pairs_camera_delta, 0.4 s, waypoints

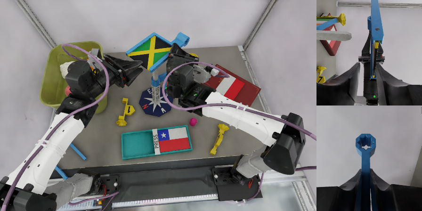R 66 -209 607, 26 -83 49, -5 49 87, 14. L -70 -135 572, 65 -63 42, 6 -51 -86, 30. Camera 816, -1 -45 -89

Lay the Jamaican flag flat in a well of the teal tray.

R: position x=+0 y=+0 z=-1 rotation rx=+0.1 ry=-0.1 rz=+0.1 grip=-14 | L: position x=+12 y=-18 z=-3 rotation rx=+1.3 ry=+0.1 rz=-1.1 grip=+1
